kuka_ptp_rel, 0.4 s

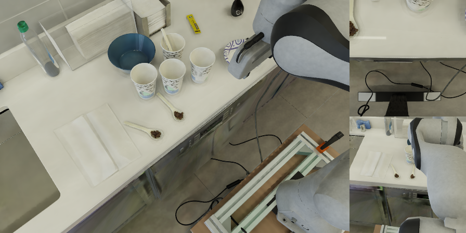R joints -1 -42 1 -146 -1 105 45, 335 -3 309, 1 -3 -100, 1 -100 3, 78. Camera 173 396 780, 34 -29 -89, -64 -77 1

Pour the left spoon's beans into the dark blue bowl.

PTP_REL {A1 9.06, A2 8.85, A3 -3.22, A4 3.97, A5 1.81, A6 4.82, A7 -1.35}
